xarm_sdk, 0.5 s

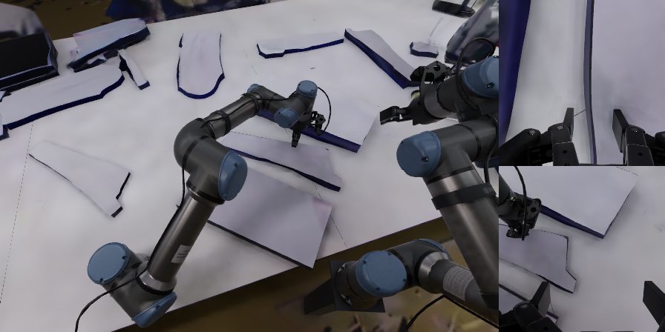R 378 -437 414, 47 2 -88, 2 -100 -2, 88. L 599 -204 36, 0 0 -100, -98 22 0, 40. Camera -164 -29 985, 55 3 -84, 4 -100 -1
right.set_servo_cartesian([378.3, -436.7, 414.0, -179.0, -28.2, 0.6])
right.set_gripper_position(850)
left.set_servo_cartesian([598.8, -203.7, 36.3, 179.8, 0.2, -102.5])
left.set_gripper_position(384)

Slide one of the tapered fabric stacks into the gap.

left.set_servo_cartesian([599.2, -204.6, 39.5, 179.8, 0.1, -102.5])
left.set_gripper_position(4)
